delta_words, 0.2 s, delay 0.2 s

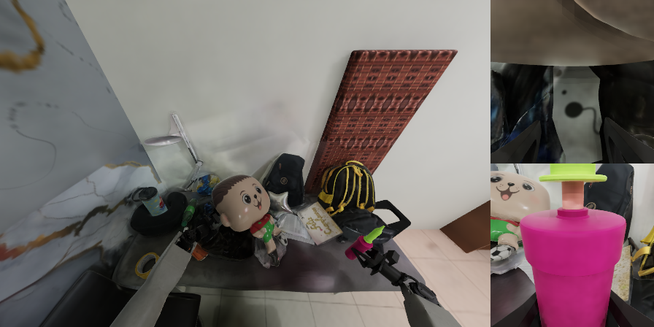R 527 715 272, -61 0 79, 79 0 61, 46. L -175 744 400, 38 63 68, 65 34 -68, 55. Base. Camera 878, 0 61 79, 100 0 0

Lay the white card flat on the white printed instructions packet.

R right 0 close 14 L right 1 down 3 near 2 tipaway 0 close 1 B500500500
